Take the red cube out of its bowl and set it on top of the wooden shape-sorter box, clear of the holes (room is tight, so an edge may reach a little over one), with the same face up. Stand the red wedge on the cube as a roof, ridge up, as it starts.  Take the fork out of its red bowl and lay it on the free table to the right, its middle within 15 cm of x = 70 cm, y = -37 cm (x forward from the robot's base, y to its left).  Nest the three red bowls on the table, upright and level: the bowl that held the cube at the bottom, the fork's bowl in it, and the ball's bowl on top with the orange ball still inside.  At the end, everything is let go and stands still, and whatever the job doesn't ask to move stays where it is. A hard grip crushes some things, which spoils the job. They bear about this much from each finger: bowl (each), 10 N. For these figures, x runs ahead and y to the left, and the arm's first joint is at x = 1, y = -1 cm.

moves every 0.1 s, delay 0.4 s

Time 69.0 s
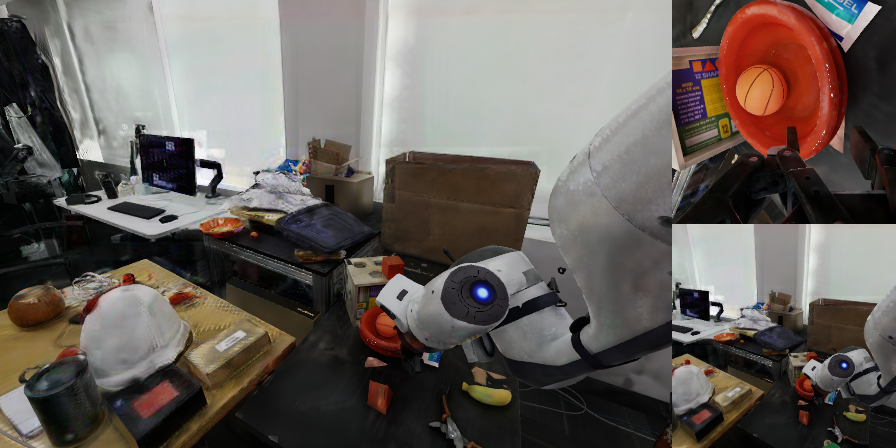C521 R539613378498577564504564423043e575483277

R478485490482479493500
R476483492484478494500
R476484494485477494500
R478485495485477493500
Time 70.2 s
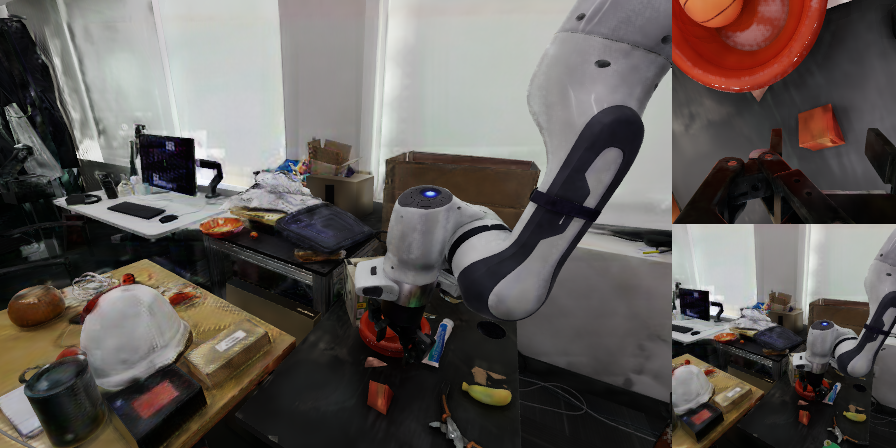C521 R533611368500598520563516424065e599462325

R482503504490486497500
R483501504490487497500
R482501505490486497500
R482501505489486498500
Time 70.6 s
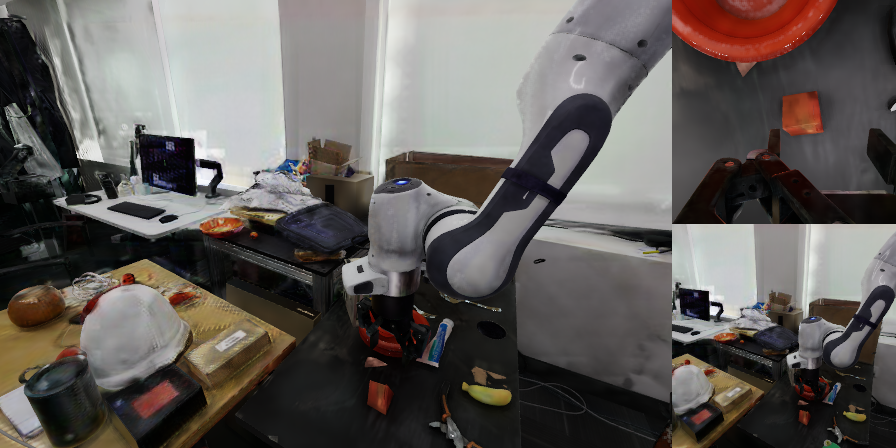C521 R531612366505600507577501436067e603465332

R484500506492490499500
R485498508494494501500
R487496508497497502500
R489494508498498503500
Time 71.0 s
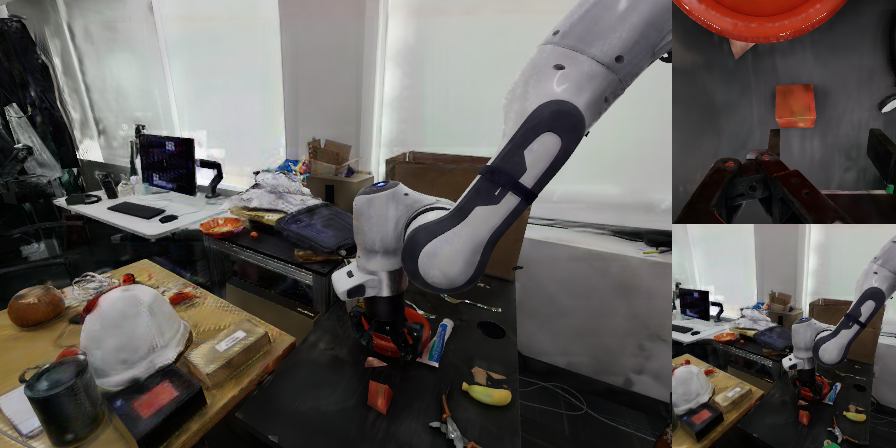C521 R529614365511599499584490447067e603470335

R490493507498499503500
R490492507498499503500
R492493507
R495496505
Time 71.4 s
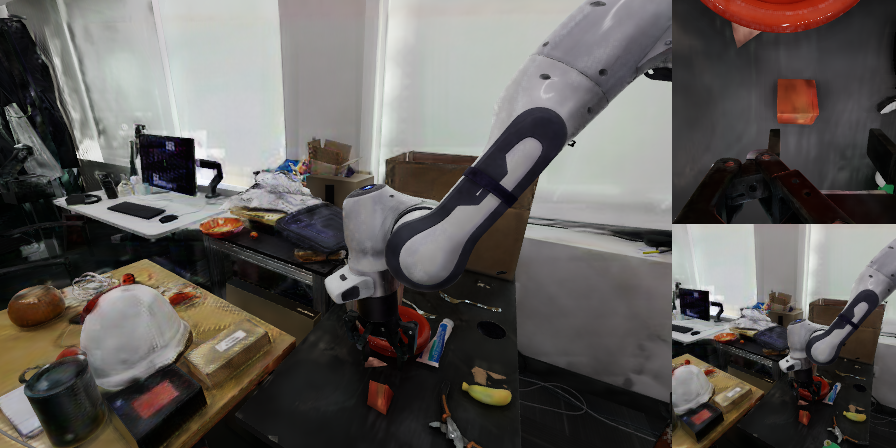C521 R528616365514599495587486453067e602474337

R498499502
hold
R500502498
hold
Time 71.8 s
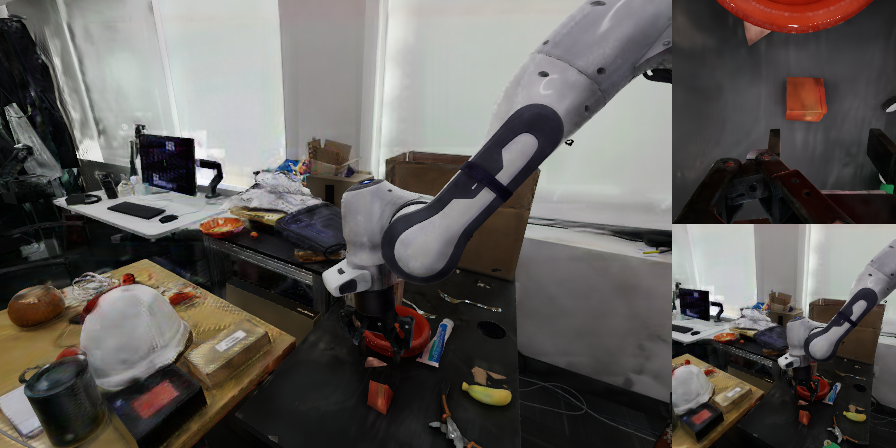C521 R526614366512599494588487454067e603474337

hold
hold
hold
R500510500501502500500
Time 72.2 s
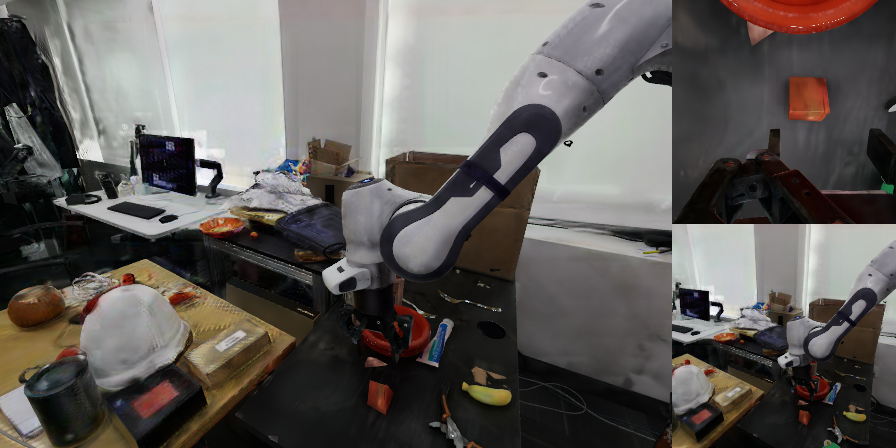C521 R525614366511599493588487454067e603475338

R501522499501504500500
R502534498501504500500
R501541499501505500500
R500540501502504501500
R498534502502504501500
R497527504503503501500
R497521505503502501500
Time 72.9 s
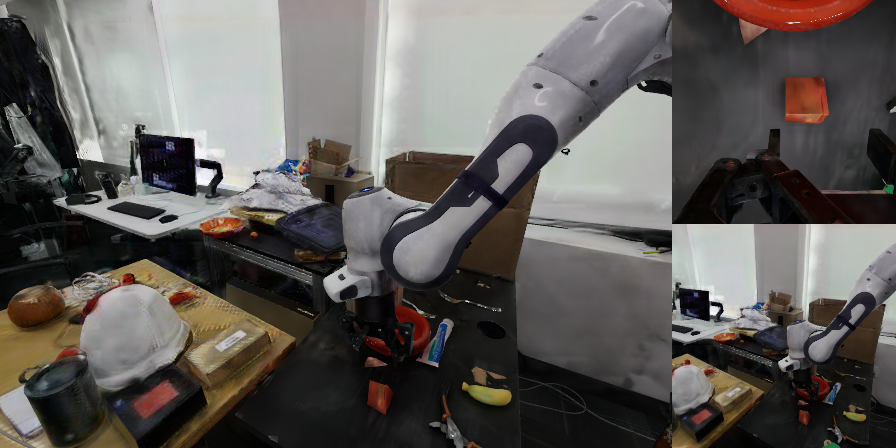C521 R527619365512599492587486453067e603478338

R497517505503502501500
R497515505503502501500
R497514504503502501500
R498513504504501501500
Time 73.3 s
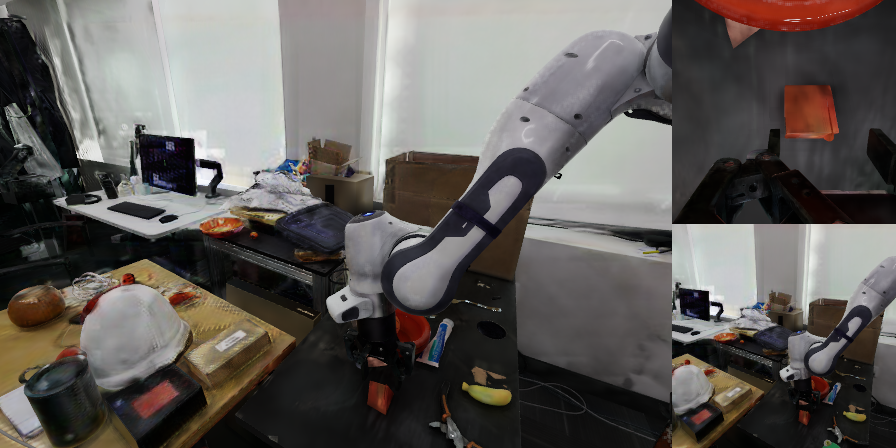C521 R528629364512599491586485451067e601485339

R498513504504501501500
R498513504504501501500
R498510504503501501500
R498507505503501501500
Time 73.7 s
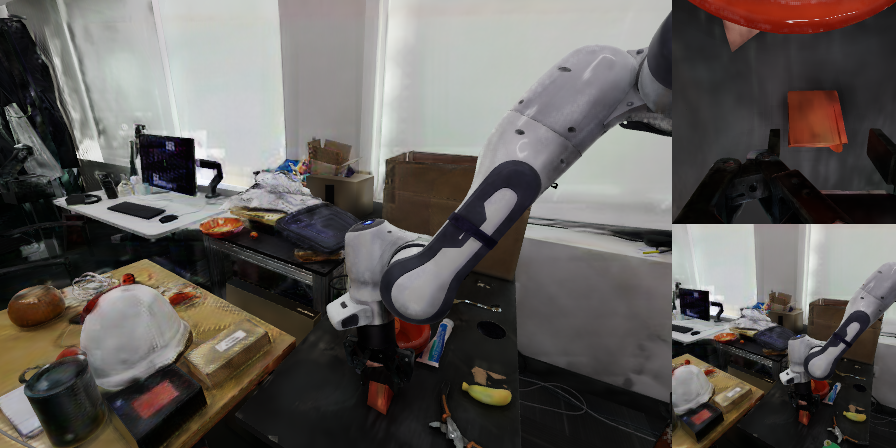C521 R528632364512599490586485451067e600488339

R498504505503501501500
R498503505503501501500
R498502505503501501500
R499502504503501500500
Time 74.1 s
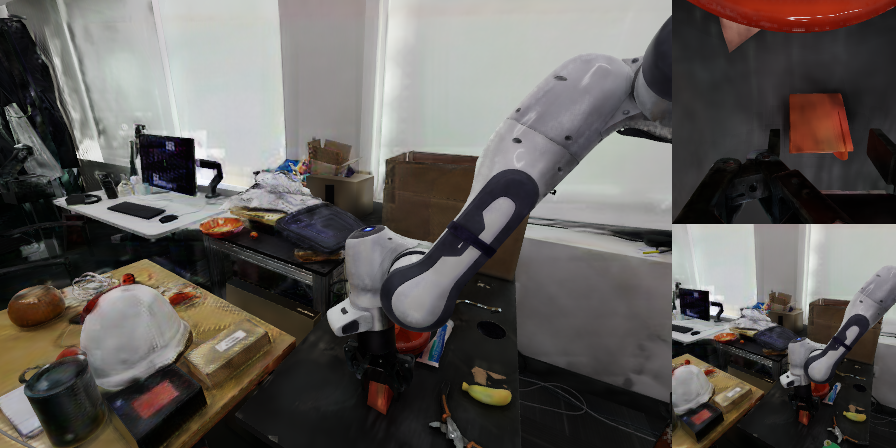C521 R528635364512599491586485451067e600490339

R499502502
hold
hold
hold
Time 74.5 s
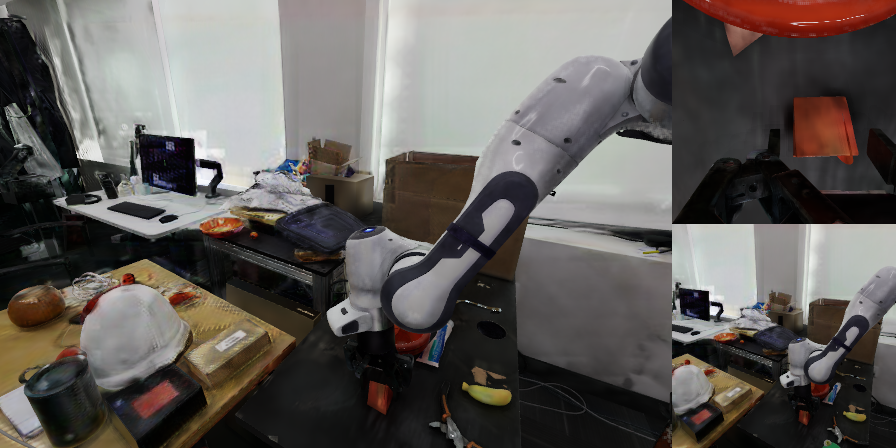C521 R528636365511599492586486450067e599490339

hold
hold
R501500501500500500460
R501500500500500500460
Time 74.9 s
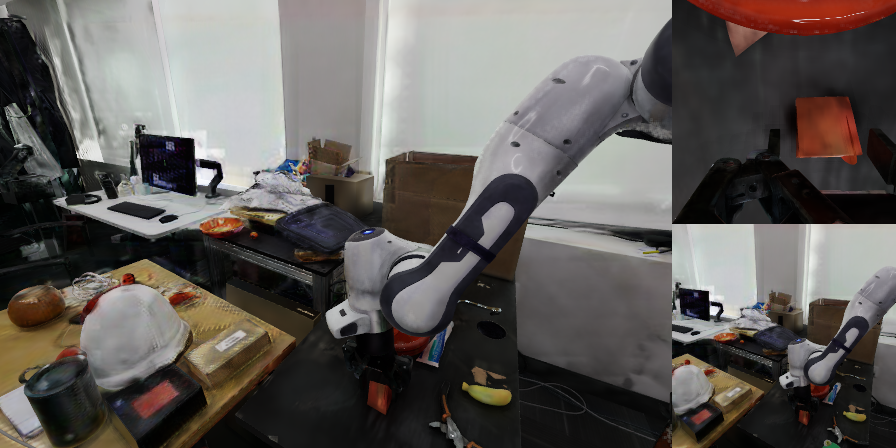C521 R527636365511599493585487449067e598490338

R500500500500500500460
R500500500500500501460
R500500500500500501460
R501500499500500500460
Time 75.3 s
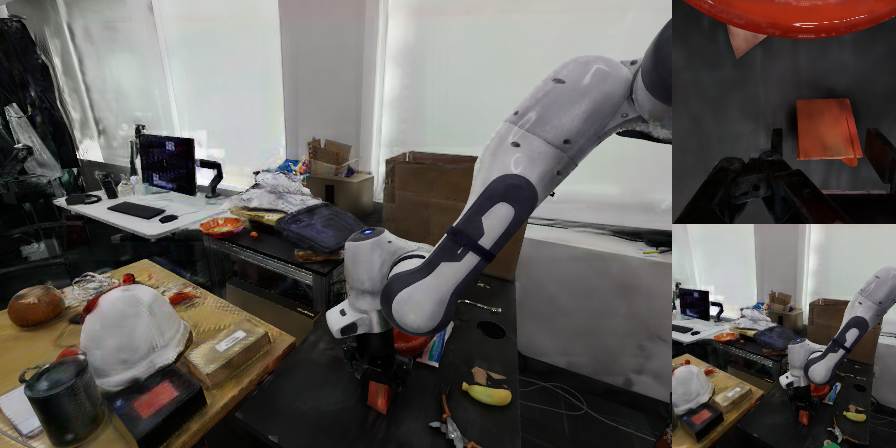C521 R527636365511599493585487449059e598490338

R501500499499500500460
R501500499499500500460
hold
hold
